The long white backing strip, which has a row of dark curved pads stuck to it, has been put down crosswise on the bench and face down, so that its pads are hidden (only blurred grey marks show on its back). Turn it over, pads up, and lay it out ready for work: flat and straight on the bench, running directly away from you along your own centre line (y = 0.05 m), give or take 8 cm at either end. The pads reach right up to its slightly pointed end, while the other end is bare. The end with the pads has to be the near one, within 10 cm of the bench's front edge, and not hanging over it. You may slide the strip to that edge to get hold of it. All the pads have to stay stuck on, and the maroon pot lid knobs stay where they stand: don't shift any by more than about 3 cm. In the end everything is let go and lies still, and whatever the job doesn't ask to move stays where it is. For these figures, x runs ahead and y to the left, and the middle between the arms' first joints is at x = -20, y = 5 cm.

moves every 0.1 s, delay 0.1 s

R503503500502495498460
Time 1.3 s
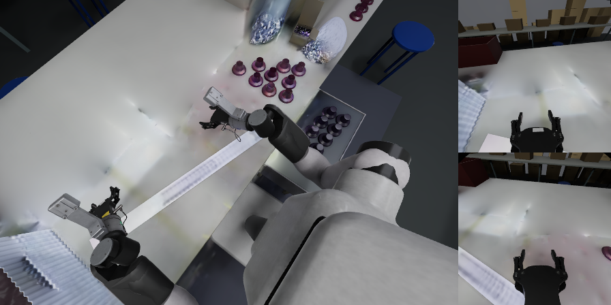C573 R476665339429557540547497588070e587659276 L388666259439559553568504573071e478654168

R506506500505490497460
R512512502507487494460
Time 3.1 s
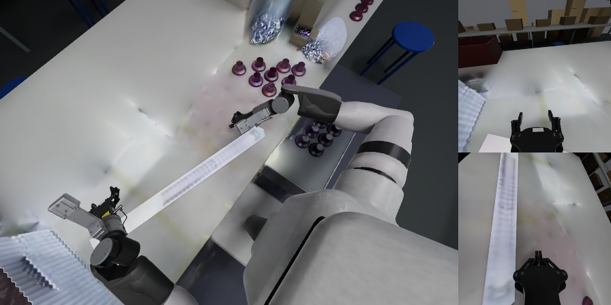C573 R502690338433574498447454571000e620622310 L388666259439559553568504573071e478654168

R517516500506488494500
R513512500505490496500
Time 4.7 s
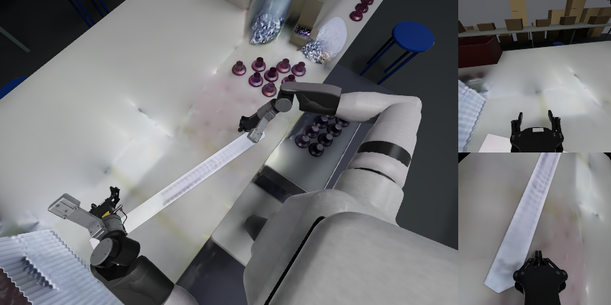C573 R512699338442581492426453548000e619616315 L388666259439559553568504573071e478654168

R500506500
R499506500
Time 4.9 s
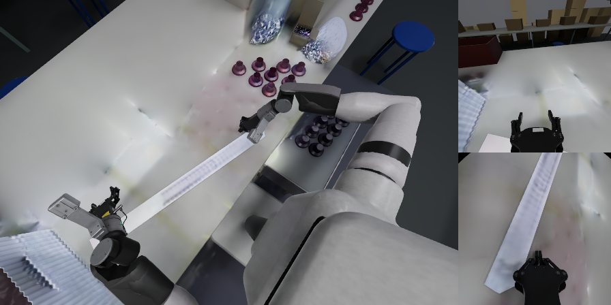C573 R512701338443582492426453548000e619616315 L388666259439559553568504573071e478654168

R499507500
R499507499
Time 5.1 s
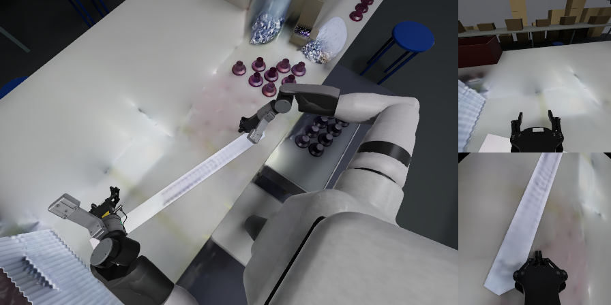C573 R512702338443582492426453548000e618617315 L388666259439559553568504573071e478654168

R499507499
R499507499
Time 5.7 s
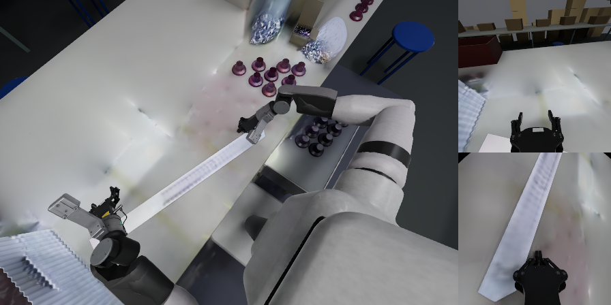C573 R510703338441581492427451548000e618619314 L388666259439559553568504573071e478654168

hold
R505502493
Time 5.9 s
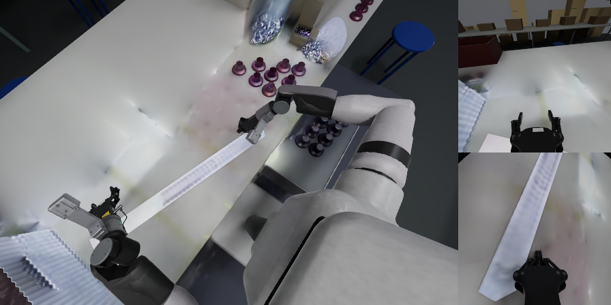C573 R510703338442581492427452548000e618619314 L388666259439559553568504573071e478654168

R510503485
R518503474
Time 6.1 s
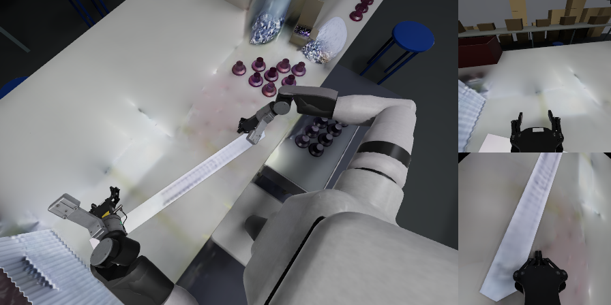C573 R511703337441581493427451548000e619618314 L388666259439559553568504573071e478654168

R523503468
R518503475
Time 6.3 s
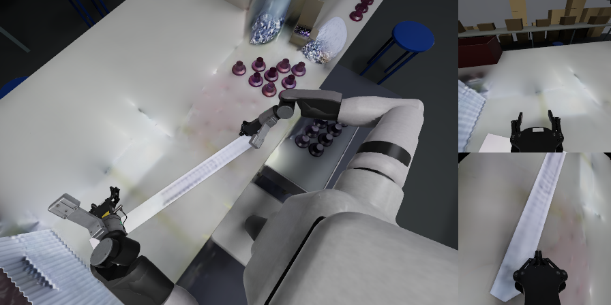C573 R515703331441580493427451548000e622615312 L388666259439559553568504573071e478654168

R518503474
R521503471
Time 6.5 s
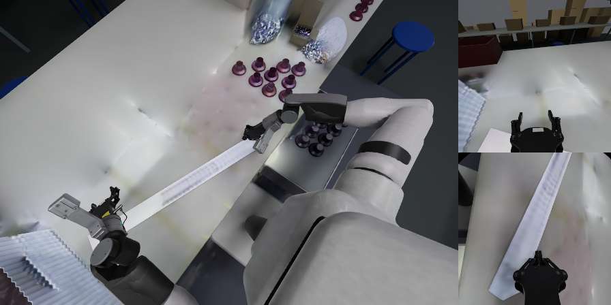C573 R518703327441581493427451547000e625613309 L388666259439559553568504573071e478654168

R518503474
R518503474
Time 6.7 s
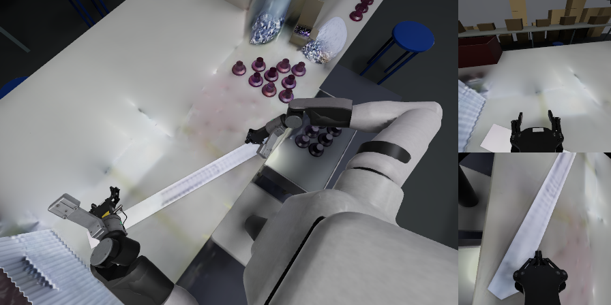C573 R520703323441580493427451547000e627612307 L388666259439559553568504573071e478654168

R521503470
R518503474
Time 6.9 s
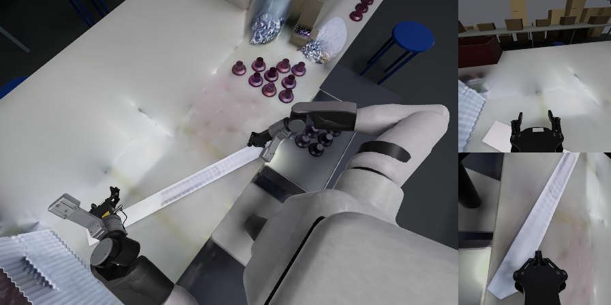C573 R524703318441580493427450547000e631611303 L388666259439559553568504573071e478654168

R519503474
R522503471
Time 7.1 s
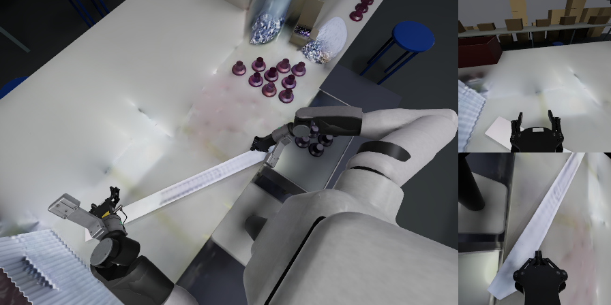C573 R527703314441580493427450547000e633609299 L388666259439559553568504573071e478654168

R518503475
R515503480
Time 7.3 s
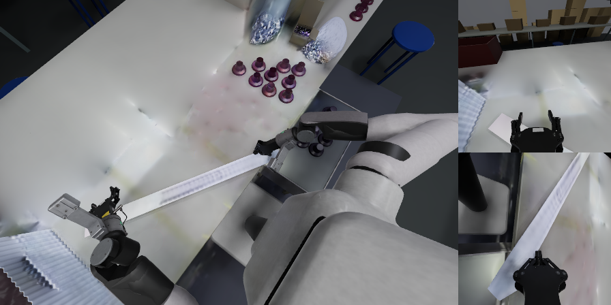C573 R529703310441580493427450547000e635608296 L388666259439559553568504573071e478654168

R514503482
R511496486
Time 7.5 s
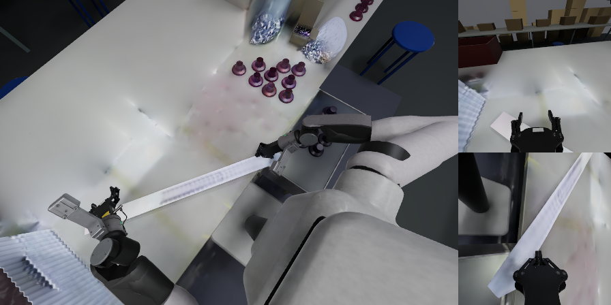C573 R532703307441580493427450547000e637607293 L388666259439559553568504573071e478654168

R507488491e508498480
R508481483500500500520e511495467
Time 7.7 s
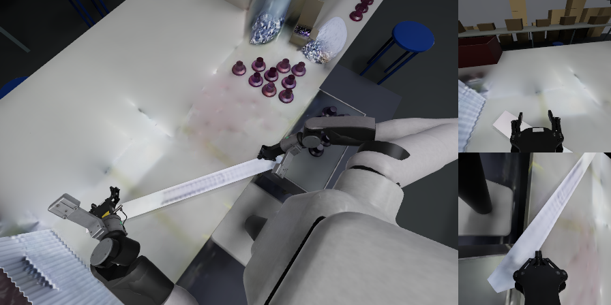C573 R533702305442581492426452548000e638606291 L388666259439559553568504573071e478654168

R510477473500501502520
R508486477499501501516
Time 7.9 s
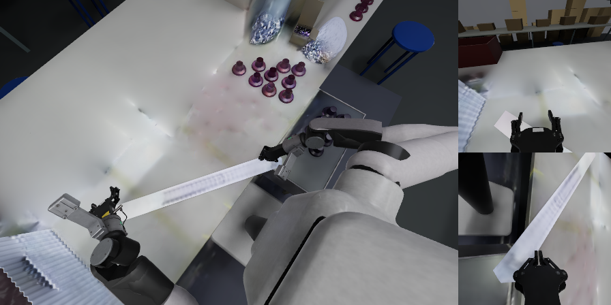C573 R535697299441581492427451547016e640604284 L388666259439559553568504573071e478654168

R504495492e503498486
Re501503493
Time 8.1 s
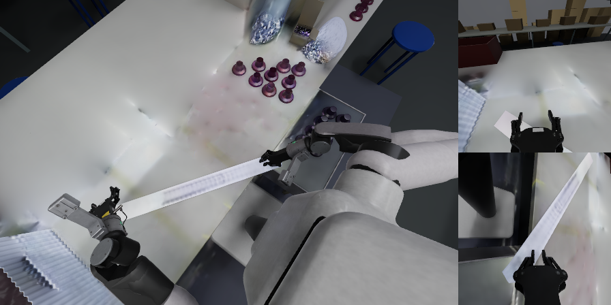C573 R536696297441581492427451548019e641602280 L388666259439559553568504573071e478654168

R499498500
hold
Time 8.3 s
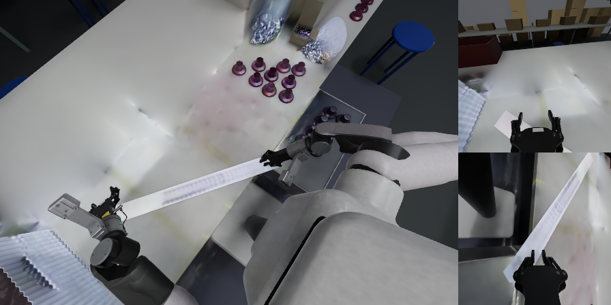C573 R536696297441581493427451548019e641603279 L388666259439559553568504573071e478654168

hold
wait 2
R505498491503503506540
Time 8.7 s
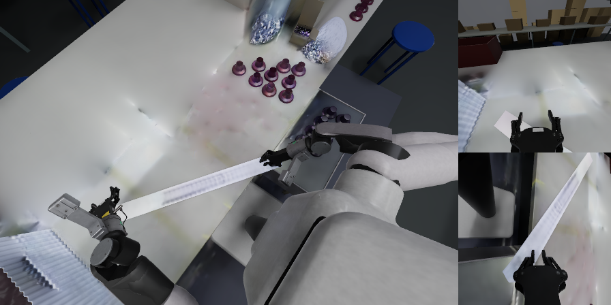C573 R536695297441581493427451548019e642603278 L388666259439559553568504573071e478654168

R510497484506506510540
R513500482503506506540e502494443
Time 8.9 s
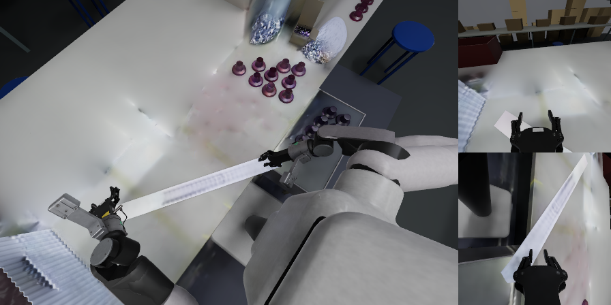C573 R537694296434576499433442547049e643601271 L388666259439559553568504573071e478654168

R509503487504506507520e497502442
R504504493507509513508
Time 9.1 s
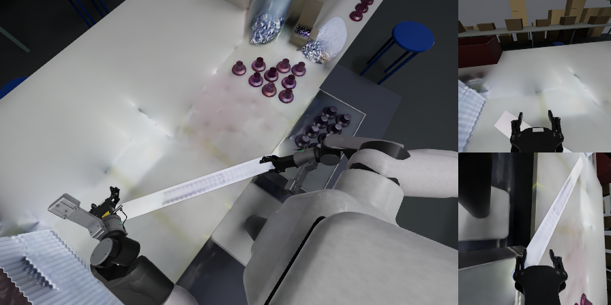C573 R539694293433574502435440547064e643600263 L388666259439559553568504573071e478654168

R506509492507510514500
R507511493506510513500e488508457
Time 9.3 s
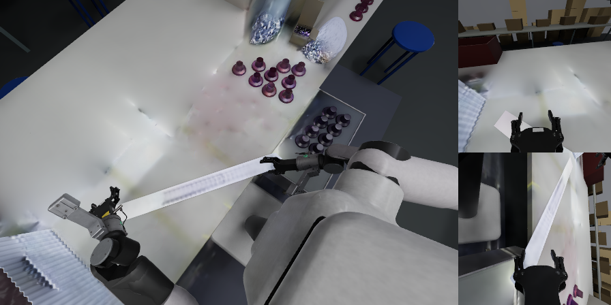C573 R539695292424564513447428546069e641601251 L388666259439559553568504573071e478654168

R504509497507510513500e485514461
R501507501508510513500
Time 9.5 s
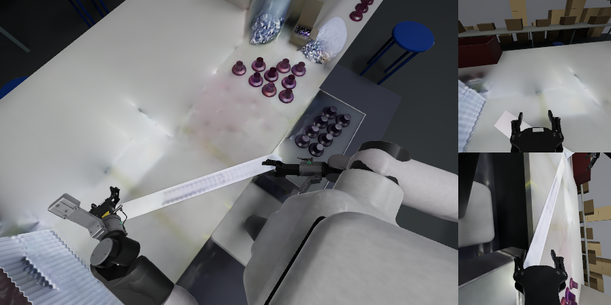C573 R540696291419555521458421544069e639602244 L388666259439559553568504573071e478654168

R500505502508509513500
R500505504507509513500
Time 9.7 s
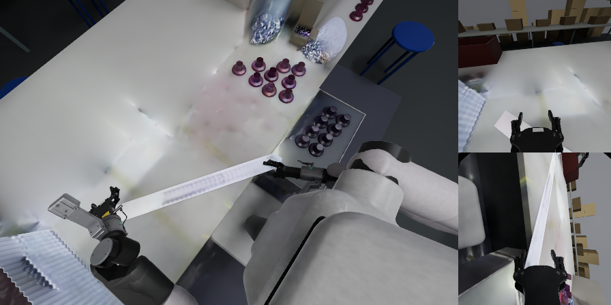C573 R540697292416545529468415541069e636606240 L388666259439559553568504573071e478654168

R499505506507508512500
R498504507506507511500
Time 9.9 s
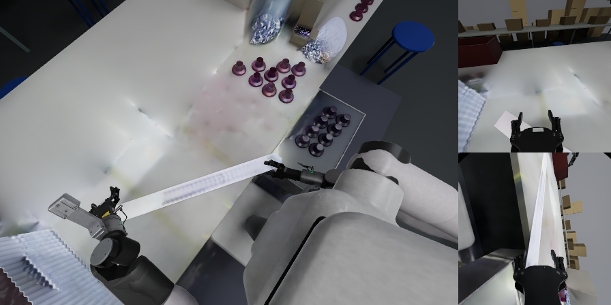C573 R540697293414538535476411539069e635608238 L388666259439559553568504573071e478654168

R497503506505506509500
R498503503503503504460
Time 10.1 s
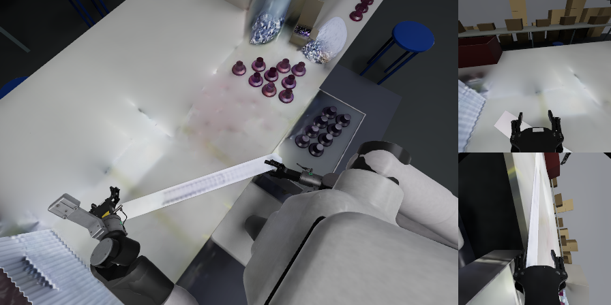C573 R540697294413530540485408536069e633612237 L388666259439559553568504573071e478654168

R499502501501501501460e501503505
R500501500500500500460e503500506
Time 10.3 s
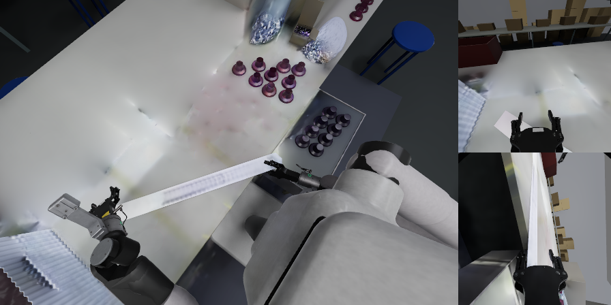C573 R539698295414527543488407535039e632614237 L388666259439559553568504573071e478654168

R500501499500500500461
R500501499500500500473
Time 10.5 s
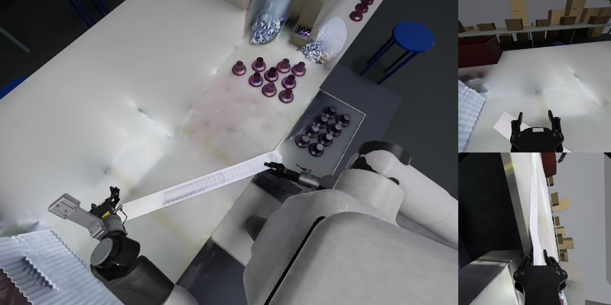C573 R539698295414527542487407535019e633614237 L388666259439559553568504573071e478654168

R500501499500500500489
hold
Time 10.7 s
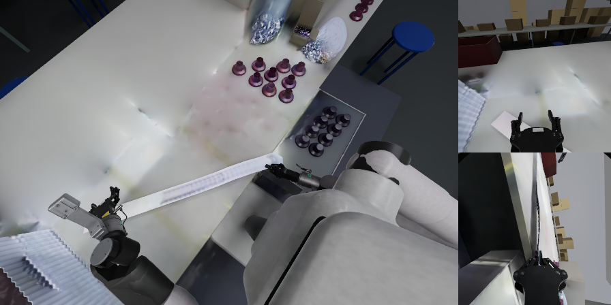C573 R539698295414527542487407535001e633614237 L388666259439559553568504573071e478654168

hold
hold
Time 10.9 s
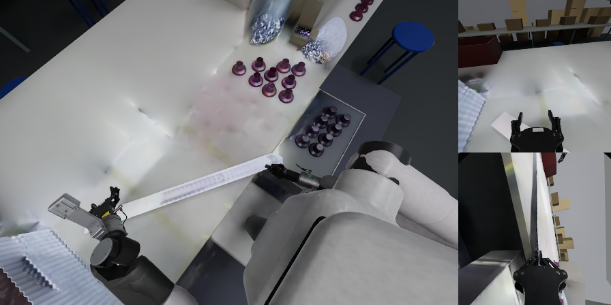C573 R539698295414527542487407535001e633614237 L388666259439559553568504573071e478654168

hold
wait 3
R500497501494500498499
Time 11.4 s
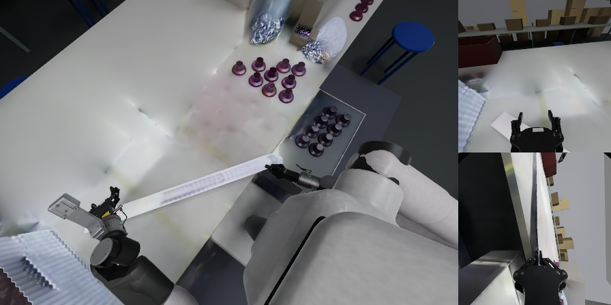C573 R539698295414527542487407535001e633614237 L388666259439559553568504573071e478654168

R500495502489500496499
R500490504485500495499
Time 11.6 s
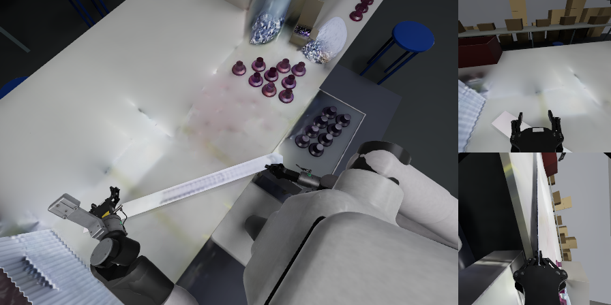C573 R539697295415533540485411542001e634612238 L388666259439559553568504573071e478654168

R499489505482500494499
R499490505482499493499
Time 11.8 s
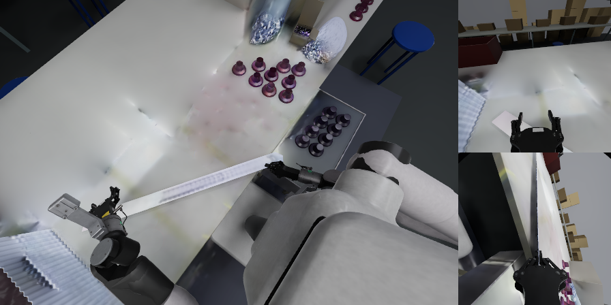C573 R539696295416540537483416551001e635609238 L388666259439559553568504573071e478654168

R499490505483499494499
R499491506482499494499
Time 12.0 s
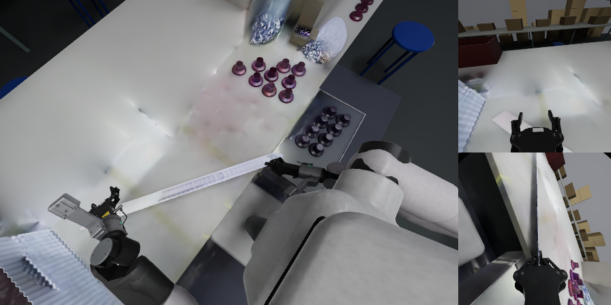C573 R539695296418548531479425562001e637606241 L388666259439559553568504573071e478654168

R498491507482499493499
R497492508483498493499e503502512
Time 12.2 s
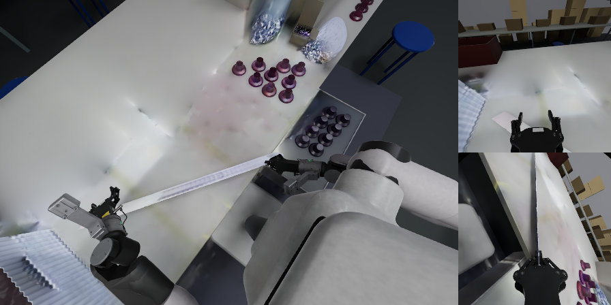C573 R538693298421557522475438575001e639604245 L388666259439559553568504573071e478654168

R497493508483499494499e501509510
R497493510483500494499
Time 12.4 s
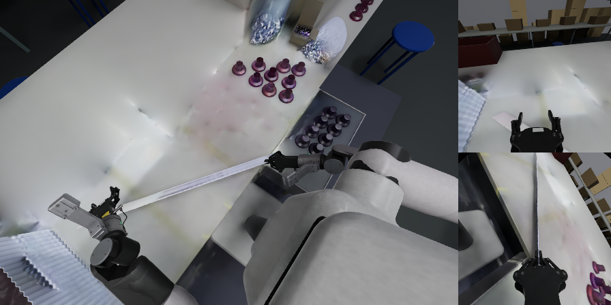C573 R538692299424563513472450582001e639605248 L388666259439559553568504573071e478654168

R497494510483499494499
R496495511483498494499e500520525
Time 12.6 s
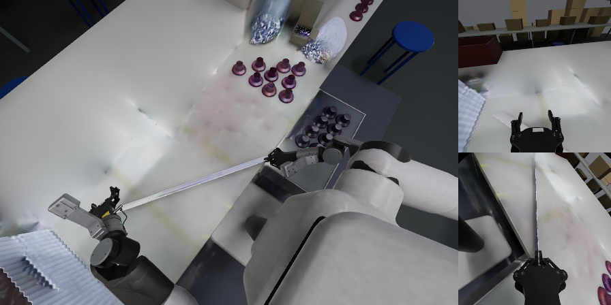C573 R538691300426567506471460587001e640607251 L388666259439559553568504573071e478654168

R496495511483499494499e497525526
R495496513483500494499
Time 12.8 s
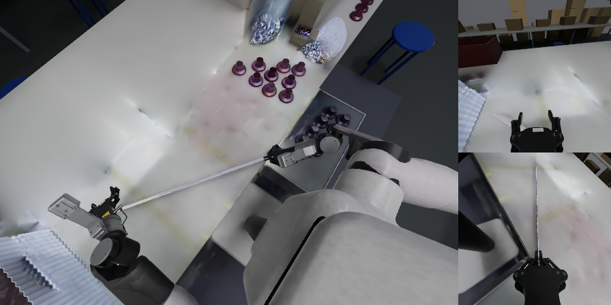C573 R537690301430571494469477592001e640611258 L388666259439559553568504573071e478654168

R495497513483499494499
R495498513483499494499
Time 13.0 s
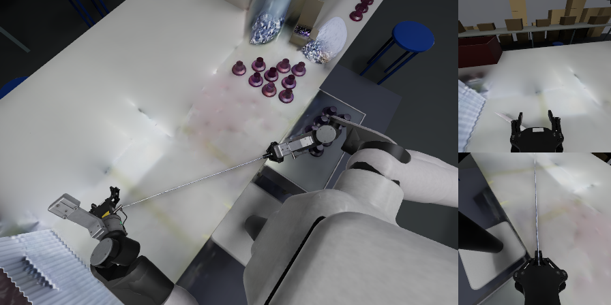C573 R536690303433573484468491594001e639615265 L388666259439559553568504573071e478654168

R496498513482499494499
R495499512482500494499
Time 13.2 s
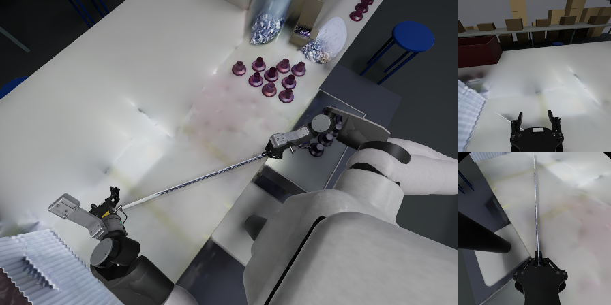C573 R536690304436573476468502595001e638617272 L388666259439559553568504573071e478654168

R494500513483501494499
R492501509483502494499
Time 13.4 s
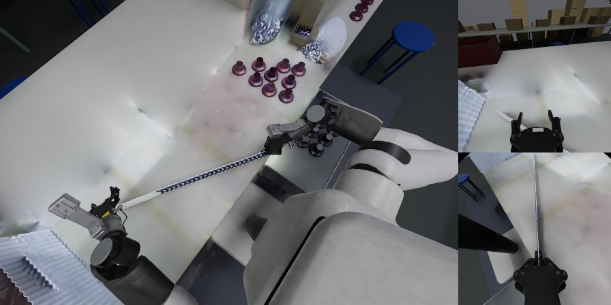C573 R535690306439572467469517594001e636619280 L388666259439559553568504573071e478654168

R491502508482503495499e487500541
R487502504482505496499e487499536
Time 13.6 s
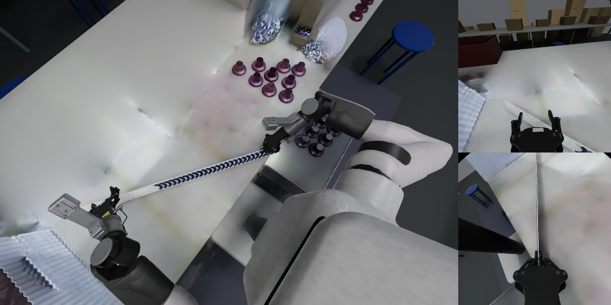C573 R533690308441568457473534590001e633620289 L388666259439559553568504573071e478654168

R487505503483507494499
R482504497484509496499
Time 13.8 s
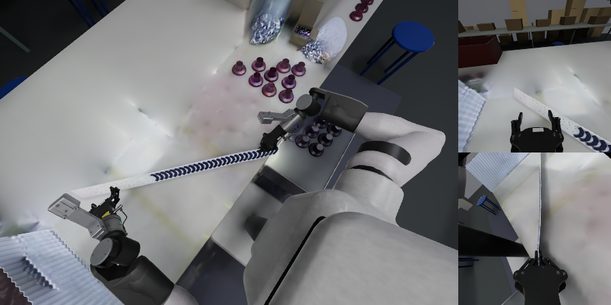C573 R531691308442565451479546586001e630621295 L388666259439559553568504573071e478654168

R478504494485510497499
R474503489485512499499e489517500
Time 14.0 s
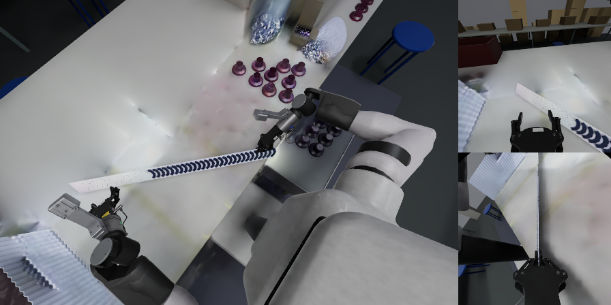C573 R527692307440561449487556582001e628624296 L388666259439559553568504573071e478654168

R471503487485513500499e490521492
R470503482486514500499
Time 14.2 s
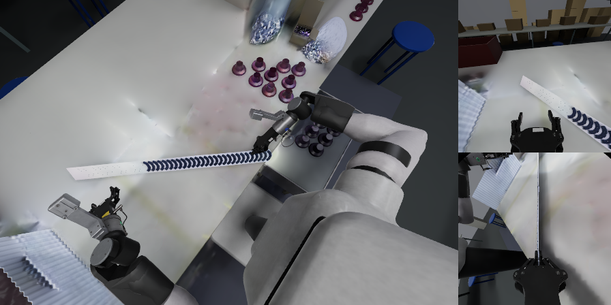C573 R521692305435556449495564577001e626628295 L388666259439559553568504573071e478654168

R467502480488515501499
R476501484492510501499
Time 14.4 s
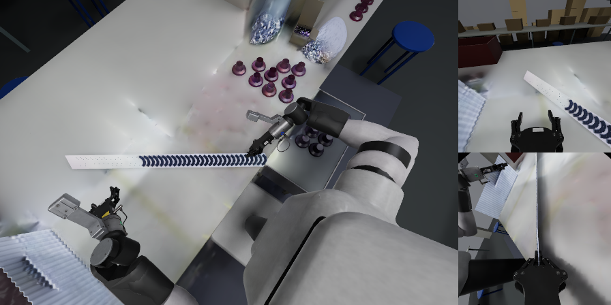C573 R517693302431553451501569573001e624632292 L388666259439559553568504573071e478654168

R477500483493509502499
R472501481493512502499
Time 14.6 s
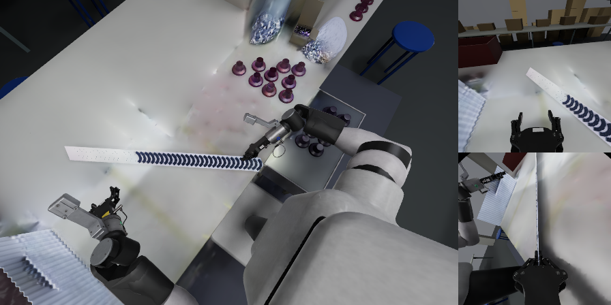C573 R511694299427550454507573568001e622637285 L388666259439559553568504573071e478654168

R473501478493511502499
R474500478493511502499
